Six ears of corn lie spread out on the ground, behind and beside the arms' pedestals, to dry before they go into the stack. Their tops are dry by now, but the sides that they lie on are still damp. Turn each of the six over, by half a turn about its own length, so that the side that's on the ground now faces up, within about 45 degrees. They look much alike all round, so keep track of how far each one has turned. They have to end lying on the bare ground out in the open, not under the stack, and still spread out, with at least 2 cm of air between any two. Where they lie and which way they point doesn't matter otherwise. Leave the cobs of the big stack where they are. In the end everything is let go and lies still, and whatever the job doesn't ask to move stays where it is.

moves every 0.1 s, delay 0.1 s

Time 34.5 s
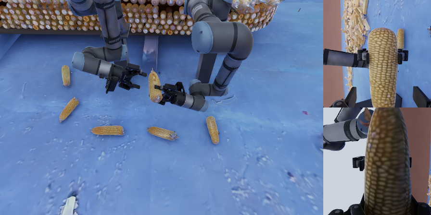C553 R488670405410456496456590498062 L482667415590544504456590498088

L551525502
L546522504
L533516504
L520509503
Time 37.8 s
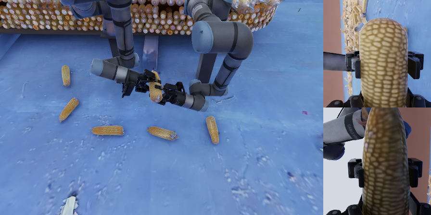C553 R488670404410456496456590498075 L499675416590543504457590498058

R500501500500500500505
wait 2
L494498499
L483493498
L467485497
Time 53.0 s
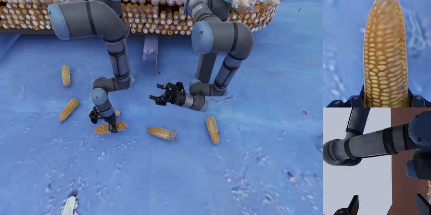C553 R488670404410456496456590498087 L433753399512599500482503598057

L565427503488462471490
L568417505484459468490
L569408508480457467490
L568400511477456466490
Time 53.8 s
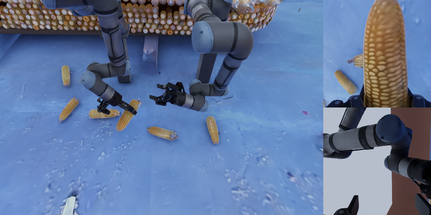C553 R488670404410456496456590498087 L465712403562579499438549561057

L543393524467467469490
L536400525468471471490
L529409525470475474490
L523421523474479478490
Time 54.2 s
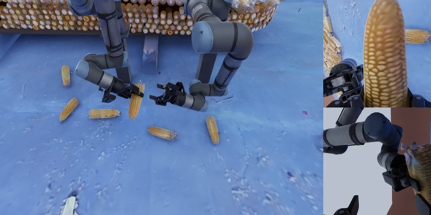C553 R488670404410456496456590498087 L476686409580560501442577526057

L517436519479484482490
L511453515484489487490
L507470509490493492490
L503483505494496495490
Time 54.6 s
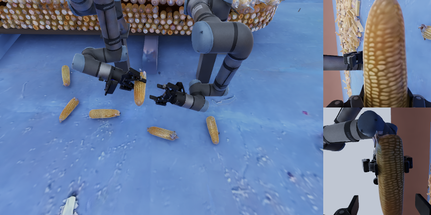C553 R488670404410456496456590498087 L480670414588547504453588503057

L502491503497498497490
L501495501
L500498501
hold
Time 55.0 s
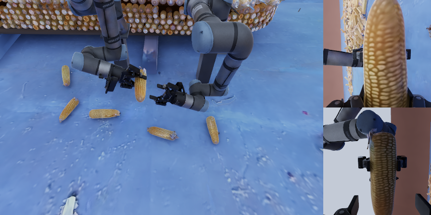C553 R488670404410456496456590498087 L481667415590544504456590498057

hold
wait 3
L505503499
L519510498500500501490
L536519498
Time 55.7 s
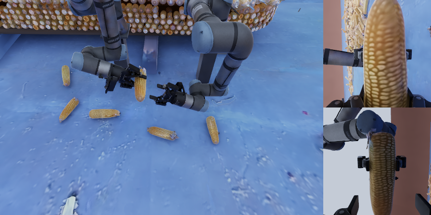C553 R488670404410456496456590498087 L481667415590543504457590498057

L552527500
L558529503
L552526505
L538518505
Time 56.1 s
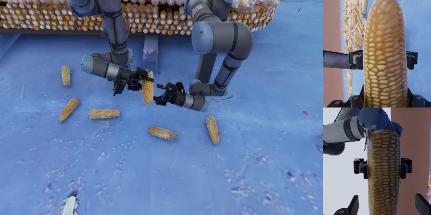C553 R488670404410456496456590498087 L492672415590544504456590498057

L524512504
L513507502
L506504501
L503502500
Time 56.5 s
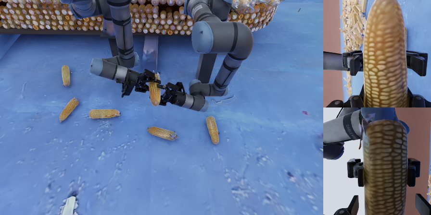C553 R488670404410456496456590498087 L499675416590544504456590498057

L502501500
hold
hold
hold
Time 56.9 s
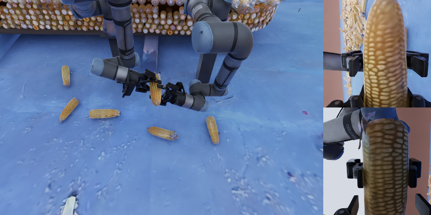C553 R488670404410456496456590498087 L499675416590544504456590498057

hold
hold
R500500500500500500460
R500500500500500500460
R500500500500500500460
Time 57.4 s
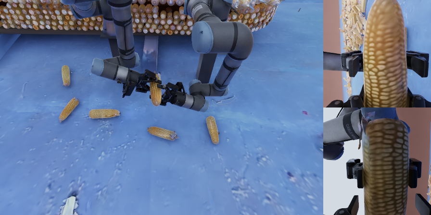C553 R488670404410456496456590498087 L499675416590544504456590498057

hold
R500500500500500500460
R499501501500500500460
R499501501500500500460
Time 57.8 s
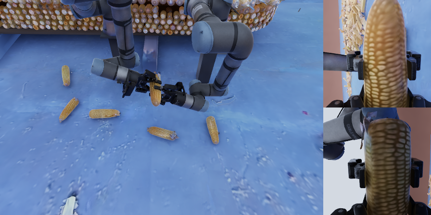C553 R489670404410456496456590498056 L499676416589545504455590498057

R499501501501500500460
R499501501501500500460 L500499500500500499531
L500499500500500499531
L500499500500500499531
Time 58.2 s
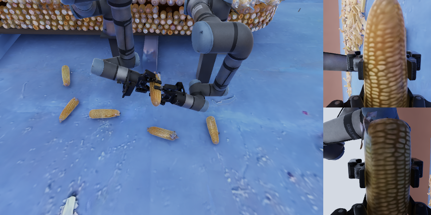C553 R489670404410456495456590498056 L499676416589545504456590498057

L500499500500500499531
L500499500500500500530
L500501500500500500512
hold
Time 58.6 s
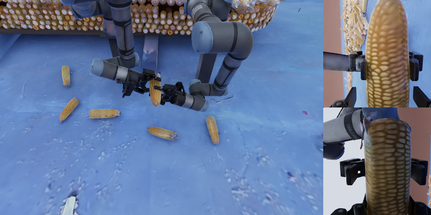C553 R488670405410456495456590498056 L499675416590544504456590498088

hold
R505502499
R518507498
R534514498
R547522499
R552526502
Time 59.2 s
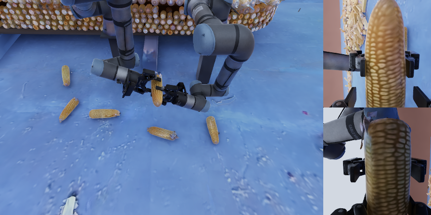C553 R492671404410456495456590498056 L499676416590544504456590498088

R545524504
R532518504
R520511503
R511506502
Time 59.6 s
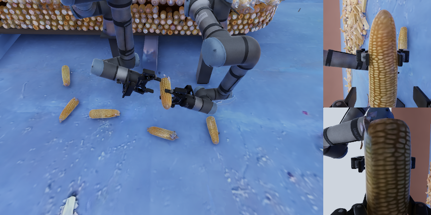C553 R502677405410456495456590498056 L499676416590544504456590498088

R506503501
R503502501
R502501500
hold
